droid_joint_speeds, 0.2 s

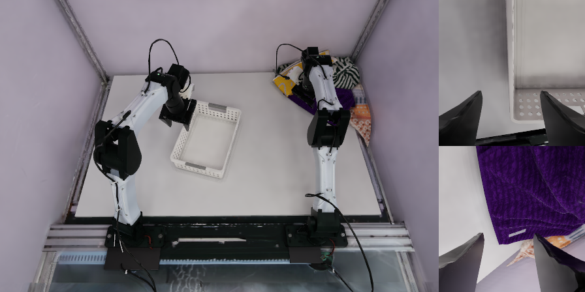R joints -2 151 152 -75 12 -49, 536 -381 85, 26 -21 -94, 68 -65 34, 50. L joints -21 115 105 -67 -2 -4, 382 167 137, 23 -6 -97, -28 -96 -1, 61. Camera -182 -7 953, 50 2 -87, 0 -100 -3

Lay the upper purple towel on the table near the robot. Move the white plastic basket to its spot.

[0.00, -0.04, -0.05, 0.06, -0.01, -0.01, 0.42, 0.00, 0.00, 0.00, 0.00, 0.00, 0.00, 0.29]
